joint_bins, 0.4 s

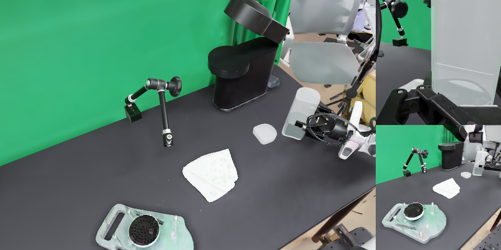R joints -60 64 1 -85 86 89 31, 553 -392 92, 81 58 0, 58 -81 0, 77. Camera 79 272 871, 59 -27 -76, -42 -91 0

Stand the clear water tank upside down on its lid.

128 114 129 117 128 127 122 110
